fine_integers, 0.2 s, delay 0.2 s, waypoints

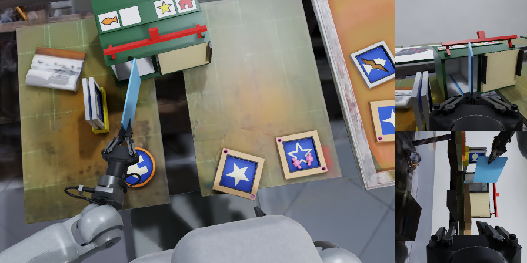R 142 -168 6, 94 34 -1, 1 0 100, 36. L 420 129 125, 91 -28 -29, -30 -95 -2, 4. Camera 112 5 1153, 24 -4 -97, -18 -98 0
14177,-16797,647,10334,14731,14566,3645,42046,12934,12463,23683,-3842,17619,398

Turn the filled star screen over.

14466,-17208,615,10351,14479,14564,3748,41729,9208,7004,24730,515,19749,0
